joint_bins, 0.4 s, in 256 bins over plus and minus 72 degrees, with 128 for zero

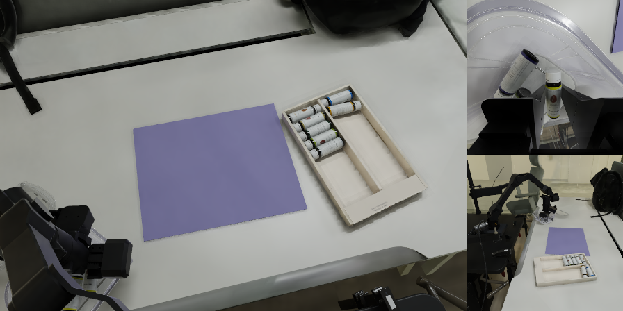R joints 34 133 94 -53 2 48, 345 231 16, -2 -5 -100, -23 -97 6, 20. Camera 152 3 747, 44 -10 -89, -24 -97 -1

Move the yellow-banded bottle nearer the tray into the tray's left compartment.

128 122 136 114 128 127 39
